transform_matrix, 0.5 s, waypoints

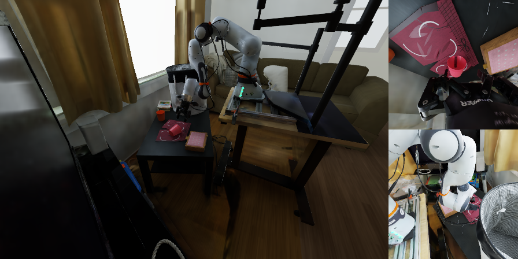R 443 194 114, 13 39 -91, -92 40 3, 89. Camera -36 1172 744, 29 -78 -55, -94 -35 0
matrix: -0.374 -0.918 0.134 0.443 -0.832 0.396 0.388 0.194 -0.409 0.033 -0.912 0.114; gripper: 0.089

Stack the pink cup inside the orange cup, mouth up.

matrix: -0.357 -0.919 0.169 0.458 -0.827 0.395 0.399 0.200 -0.434 0.003 -0.901 0.096
